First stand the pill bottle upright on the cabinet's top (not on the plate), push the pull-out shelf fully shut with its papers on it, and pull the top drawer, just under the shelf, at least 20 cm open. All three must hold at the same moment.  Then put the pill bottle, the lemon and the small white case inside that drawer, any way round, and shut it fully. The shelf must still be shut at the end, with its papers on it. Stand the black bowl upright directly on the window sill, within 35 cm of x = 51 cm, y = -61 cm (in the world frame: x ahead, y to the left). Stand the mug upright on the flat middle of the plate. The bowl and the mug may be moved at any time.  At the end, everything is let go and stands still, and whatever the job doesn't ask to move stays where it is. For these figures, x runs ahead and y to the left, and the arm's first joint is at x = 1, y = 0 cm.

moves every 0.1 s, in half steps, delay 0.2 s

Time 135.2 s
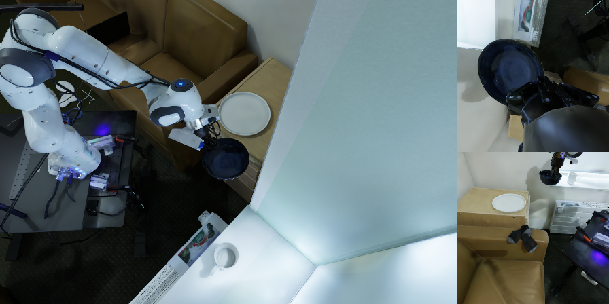C563 R484767388519597485418524553009e379634392

R484458429500498494492
R482458421500498494491
R487462435502498493491
R486462431502498493492
R486462431503498495491
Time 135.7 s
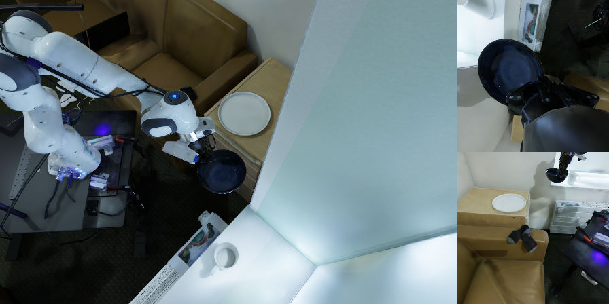C563 R480764372519597485418524552009e375633387

R483462422503500495492
R488464437502500493492
R485464434502500493492
R484466432502500493492
R485466424503498492491
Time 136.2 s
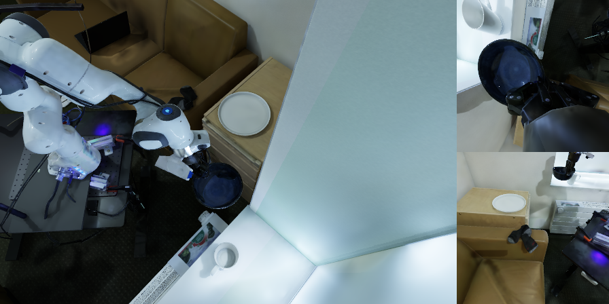C563 R476762358519597485418524552009e371632384

R488468437503500492492
R488468434503500492492
R488468431502500493492
R486468422502498493492
R491470434502498493491
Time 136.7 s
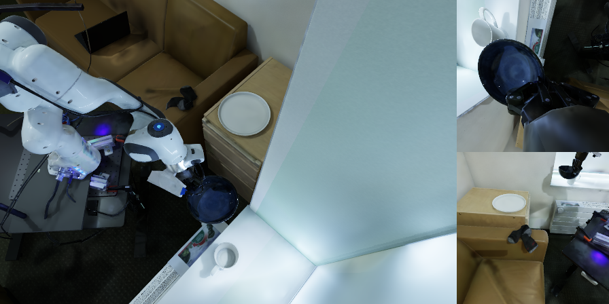C563 R472761344519597485418524552009e369631381

R493470430501500492492
R495468426501500492491
R494468416501500492492
R499468428499500493491
R500470423499500493491
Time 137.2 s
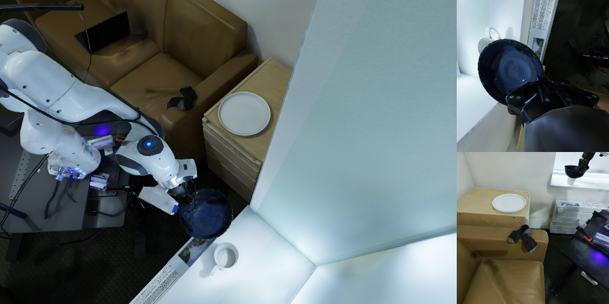C563 R466760330519597486418523552009e368631379

R499472419499500493491
R497474410498498494492
R502476422
R502478416
R503480414
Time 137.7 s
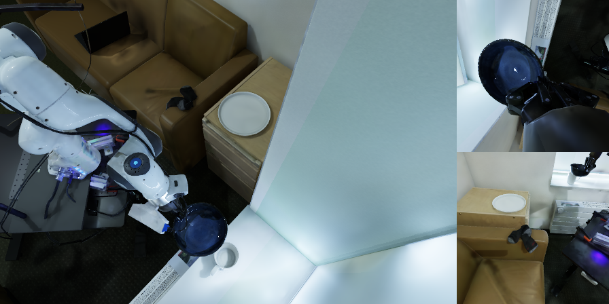C563 R462759316520597487418524552009e368631376

R500480405
R502480419
R500480416
R500480413
R498480405
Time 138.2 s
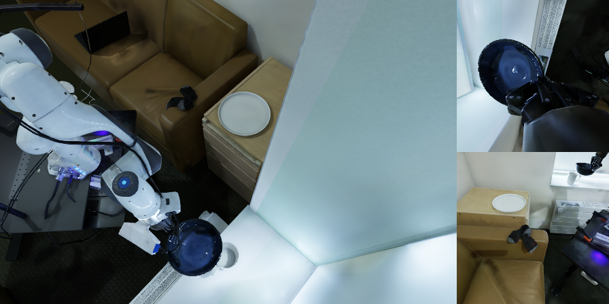C563 R458758301521597486418526552009e371633374

R502480419
R501480415
R501480415
R499480406
R503480421
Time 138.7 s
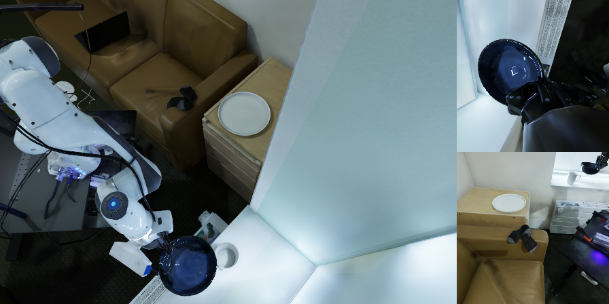C563 R453757287521597485418526552009e375635371

R505488417
R507498415
R507504407
R512504424
R518522432
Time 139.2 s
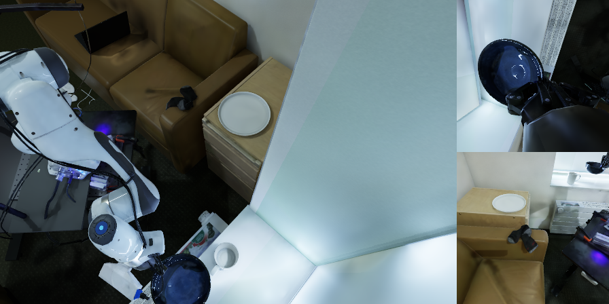C563 R449758272521597485418526552009e380638367

R524542442
R529558444
R528548453
R529556454
R532560454
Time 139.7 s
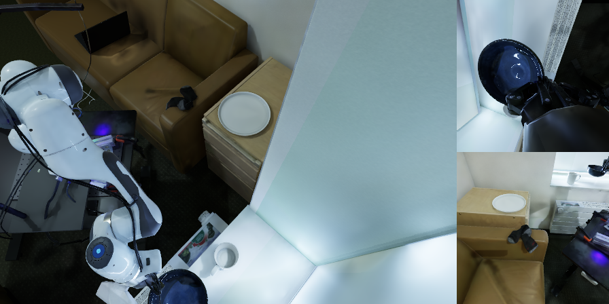C563 R447766262520597486418524552009e387644361

R535564455
R533552459498502494492
R533548461498502494491
R532540467498502494491
R533532471498500494491
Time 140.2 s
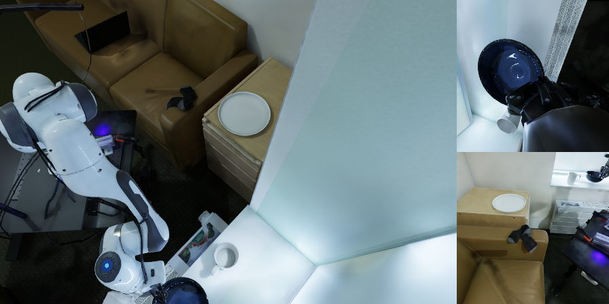C563 R447780257519597487418523552009e394652354

R530526474496500493491
R530512477496500493492
R528508481496500493491
R528504484498502491491
R527504485498502491492
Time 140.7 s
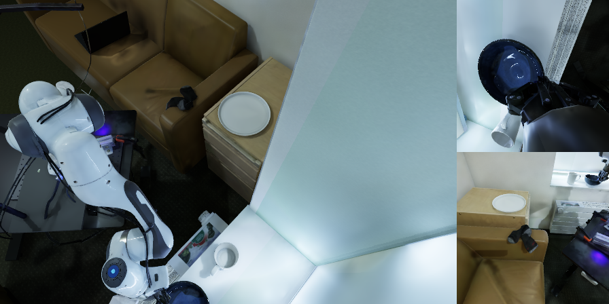C563 R447788255519597487418523552009e397658350

R527504485499502493492
R527506485498500494491
R525508486498500494491
R524508488498500494491
R522508492
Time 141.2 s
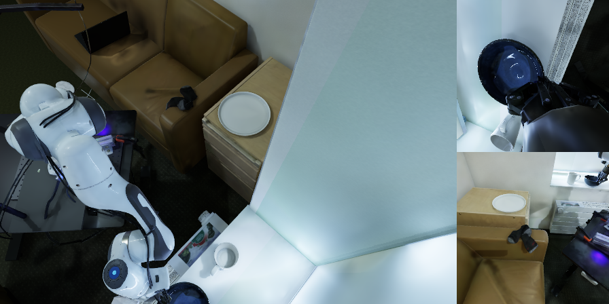C563 R448791254519597487418523552009e398659348

R520506493
R520506493
R520506493
R520506493
R516506494
